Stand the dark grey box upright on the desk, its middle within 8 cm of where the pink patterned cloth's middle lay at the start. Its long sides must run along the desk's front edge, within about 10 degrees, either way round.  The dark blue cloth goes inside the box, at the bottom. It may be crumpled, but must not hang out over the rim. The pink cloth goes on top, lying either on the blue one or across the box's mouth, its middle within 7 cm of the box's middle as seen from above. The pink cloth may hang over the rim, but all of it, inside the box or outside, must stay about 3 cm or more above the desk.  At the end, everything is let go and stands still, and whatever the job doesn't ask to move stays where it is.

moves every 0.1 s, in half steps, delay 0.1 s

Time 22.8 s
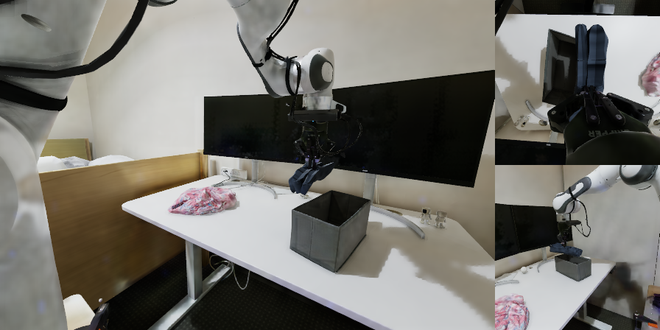C512 R557535408501600501415500553009e479444319

R564502474499532502492
R567508473499536502492
R566512475499536502492
R557536480499528502492
R547556486497518501492
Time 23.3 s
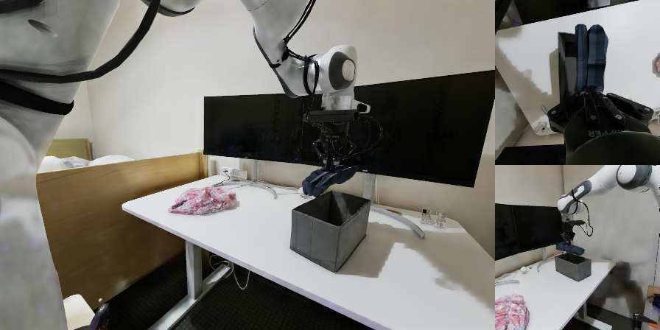C512 R569537402500600501425499567009e483447319

R529578497497512501492
R519590507498508499492
R512590515501508498492
R509588513502508496492
R503582513502506496492
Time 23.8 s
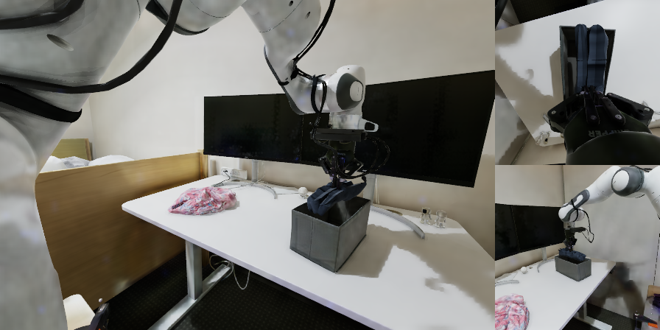C512 R574551400498600500428499569009e488452322

R499576511502506496492
R497574510502506496492
R496572512502506496492
R496552512502506496492
R496548512502506496492
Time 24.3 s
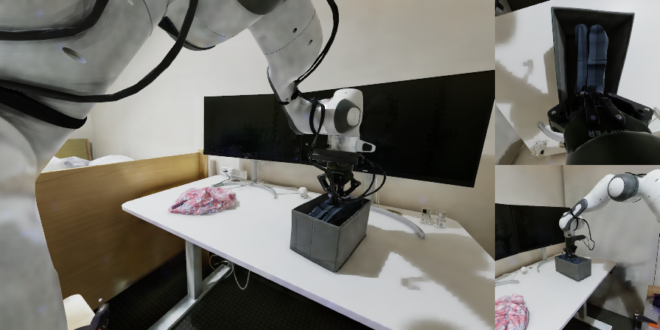C512 R574565400499600499428499570009e491457325

R496542512502506496492
R495542511502506496492
R495532511502506496492
R495530511502506496492
R496524512504506497492
